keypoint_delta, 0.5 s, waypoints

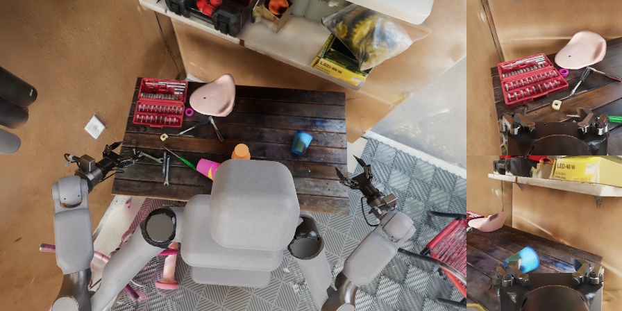R 456 999 294, -40 28 87, 89 -12 44, 88. L -416 999 355, 36 60 72, 89 2 -46, 88. Camera 1171, 0 95 30, 100 0 0

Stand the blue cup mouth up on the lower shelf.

R493477558529618399392521472
